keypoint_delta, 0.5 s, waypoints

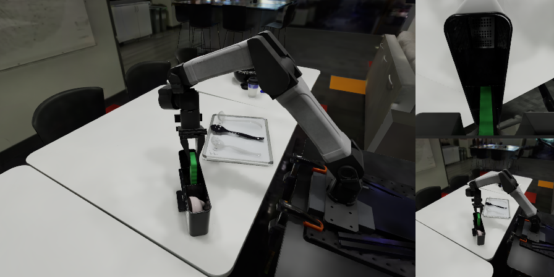R -38 422 476, 4 92 -39, 99 3 15, 17. Camera 591, 0 58 81, 100 -1 0

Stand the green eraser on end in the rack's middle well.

R496531497519504509485503504
